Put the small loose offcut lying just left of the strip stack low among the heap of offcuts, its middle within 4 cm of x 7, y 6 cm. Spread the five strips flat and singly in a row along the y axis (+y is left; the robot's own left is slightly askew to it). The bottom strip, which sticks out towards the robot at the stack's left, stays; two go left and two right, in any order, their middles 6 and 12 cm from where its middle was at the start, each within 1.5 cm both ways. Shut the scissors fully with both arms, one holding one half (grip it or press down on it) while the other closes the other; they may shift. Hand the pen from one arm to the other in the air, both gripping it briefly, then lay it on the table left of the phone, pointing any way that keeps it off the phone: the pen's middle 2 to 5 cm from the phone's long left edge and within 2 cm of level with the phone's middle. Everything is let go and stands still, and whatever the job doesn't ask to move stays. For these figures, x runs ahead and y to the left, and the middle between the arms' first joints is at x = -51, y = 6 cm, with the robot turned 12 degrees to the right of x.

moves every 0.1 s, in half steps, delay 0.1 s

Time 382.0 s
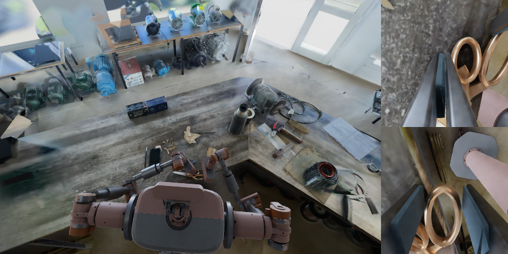C557 R527848374487599497513499401032e580811317 L506841387535593508557486419000e413802345

L434448502490468504540
L432448501489468506540
L434448502489468506540e479492519
L432448504489468506539e473488524
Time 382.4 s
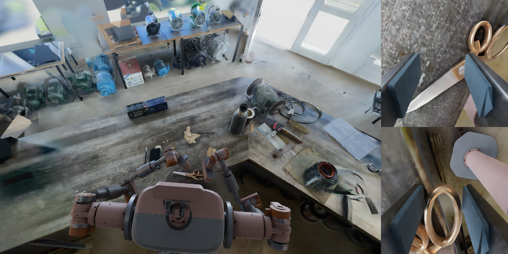C557 R527848374487599497513499401032e580811317 L492831387529595507575482437052e410802346

L431448505492470506526
L431448502492468506506
L432448501489468506500
L434446502489468506500e475478531
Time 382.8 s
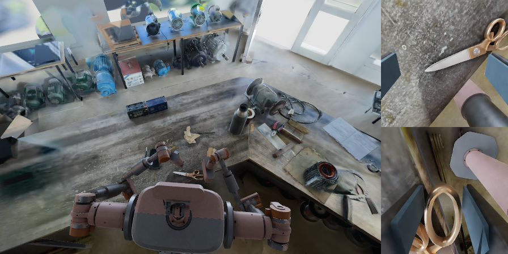C557 R527848374487599497513499401032e580811317 L477821388523597506589482458078e407800349

L436448502490470504500e467474537
L435448504492472506500
L449460503493476504500
L466472503496484501500e480484520
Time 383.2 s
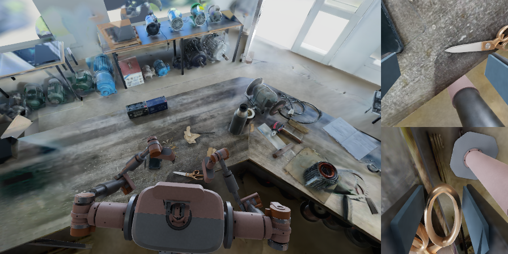C557 R527848374487599497513499401032e580811317 L464811388518598503596483479078e403796354

L483486500497492500500e479488516
L492496503
hold
hold
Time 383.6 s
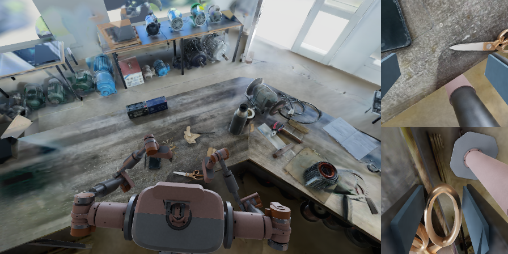C557 R527848374487599497513499401032e580811317 L463809388518598502597482483078e402795356

hold
R500500500500500500514
R500500500500500500513
R500500500500500500508
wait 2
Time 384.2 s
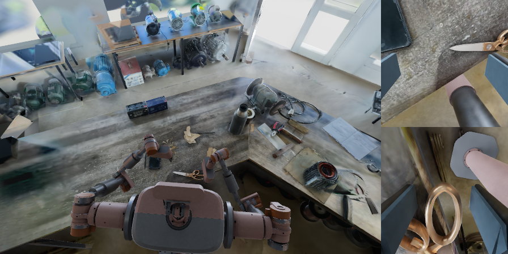C557 R527848374487599497513499401045e580810318 L463809388518598503597482483078e402795356

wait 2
R500480500
R500460500
R500458500
R499462501
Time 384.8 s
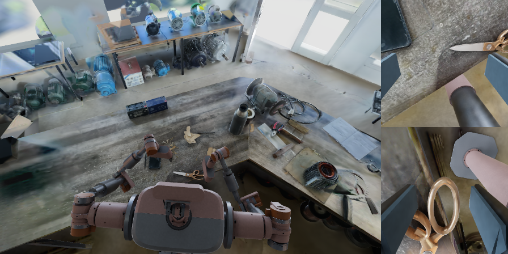C557 R527842374487599498513499401045e580810320 L463809388518598503597482483078e402795356

R500480500e512494517
R500494500e514496511
hold
hold
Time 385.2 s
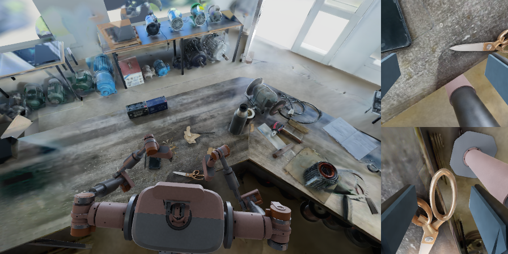C557 R527839374487599498513499401045e581809322 L463809388518598503597482483078e402795356

hold
R497500503501496501500e500498503
R490500510503488500500e499494513
R482502521503476500500e496486527
R476504533504464499500e493480538
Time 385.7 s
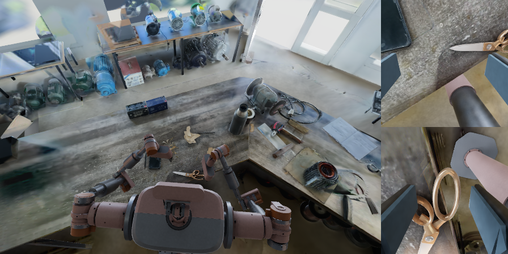C557 R525840377487599498526501403045e580806326 L463809388518598503597482483078e402795356

R471506541506456497500e491474547
R468506547504448496500e491466555
R471506550504446496500e491462558
R475506557506444494500e491458558
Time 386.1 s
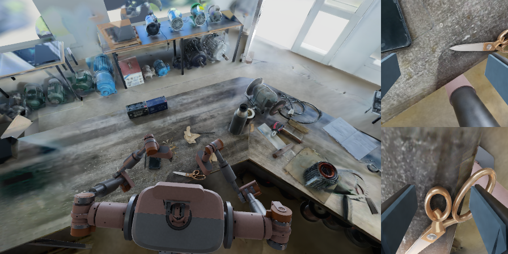C557 R519842387490599497561503421045e578800336 L463809388518598503597482483078e402795356

R480506561507444493500e491454558
R485504561507446493500e489452557
R491502561504450493500e491452552
R496502558504456493500e489454548
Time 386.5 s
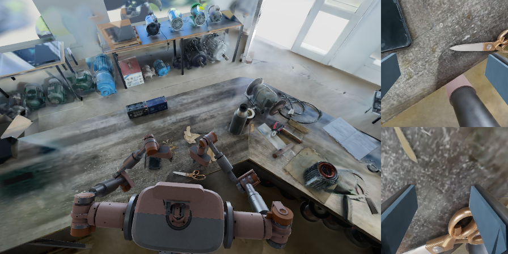C557 R516843398495600498585503448045e577792345 L463809388518598503597482483078e402795356

R501500554504464493500e492458540
R503498545504470493500e493464533
R505496535503478494500e495472526
R503498520500488497500e497484514
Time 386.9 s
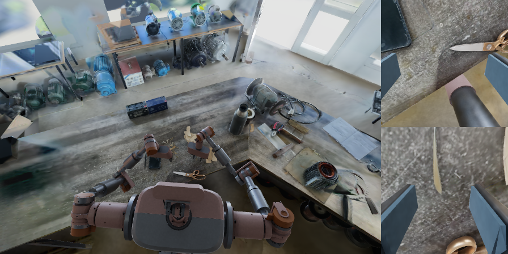C557 R516843407500600500595500469045e575786352 L463809388518598503597482483078e402795356

R502498507e500494506
hold
hold
hold
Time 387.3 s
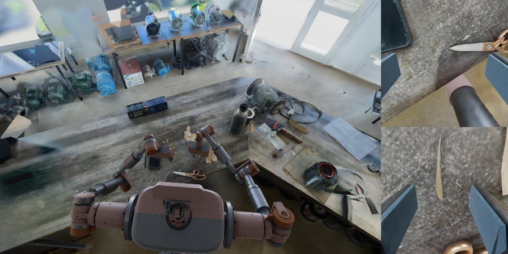C557 R516842408500600499596500471045e575784353 L463809388518598503597482483078e402795356

hold
R497506503500498500479
R496510504500498500479
R494510503500498500492
R496512501
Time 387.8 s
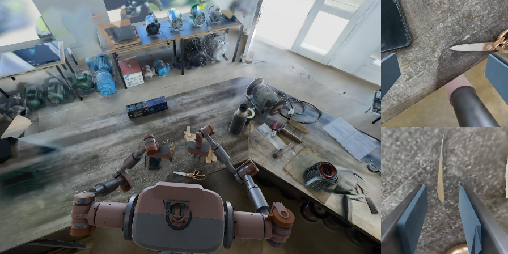C557 R516844408500600499596500472026e574784353 L463809388518598503597482483078e402795356

R496512501
R497510500
R499512501
R500514500
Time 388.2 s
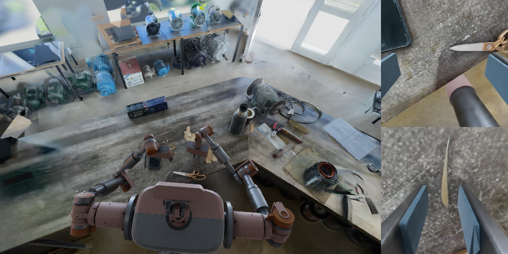C557 R515846409500600499596500472025e573784353 L463809388518598503597482483078e402795356

R500512500
R500512500
R500514500
R500514497
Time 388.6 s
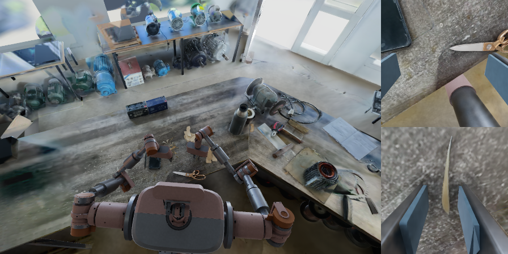C557 R515848409500600500596500472025e573784353 L463809388518598503597482483078e402795356

R501512499
R500510500
R500510500
R500500500
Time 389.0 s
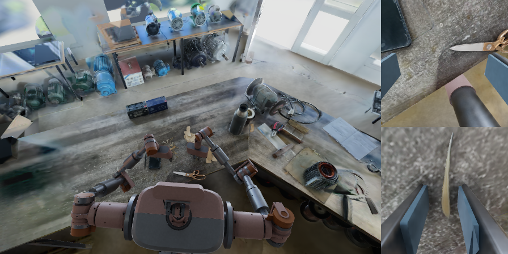C557 R515849409500600499596500472025e573785353 L463809388518598503597482483078e402795356

R500500500
R501502499
R501500499
R501498499
hold
R501500499500500500476
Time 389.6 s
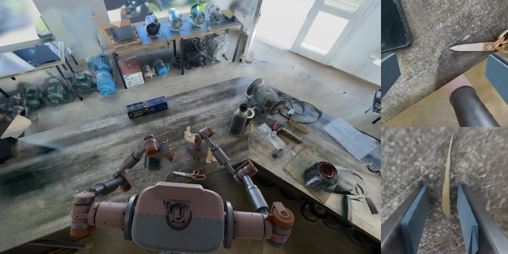C557 R515849409500600500596500472024e573785352 L463809388518598503597482483078e402795356

R500500500500500500476
R500500500500500500494
R501500501500500500495
R501500499500500500495
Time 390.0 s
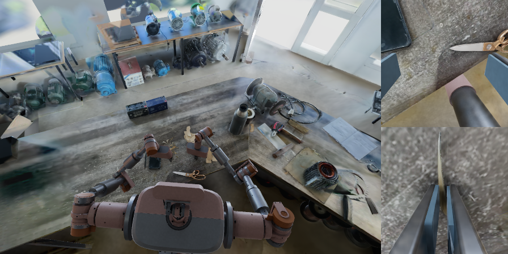C557 R514849409499600500596501473005e573785352 L463809388518598503597482483078e402795356

R500500500500500500495
R500484500
R500468500
R501462501
R500460503
